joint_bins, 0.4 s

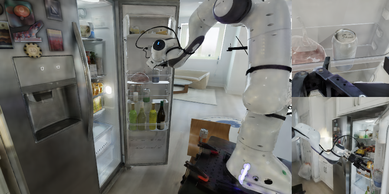R joints -16 14 -9 -108 -88 151 -76, 671 -367 1224, 47 -76 -45, -85 -53 1, 88. Camera 73 629 1342, 55 -78 -30, -81 -58 2

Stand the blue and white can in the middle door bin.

124 156 125 155 115 131 143 255
